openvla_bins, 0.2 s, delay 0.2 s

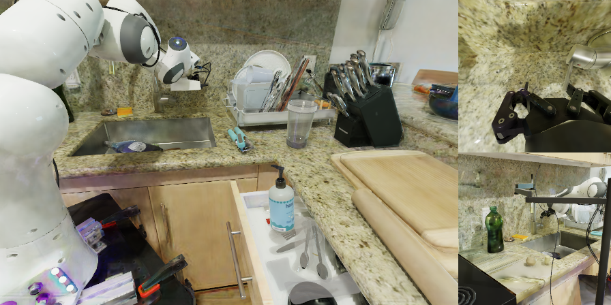R -227 -345 1198, -9 21 97, -99 6 -11, 89. Camera 371, 0 -88 -47

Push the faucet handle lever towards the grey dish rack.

128 128 128 128 128 128 255
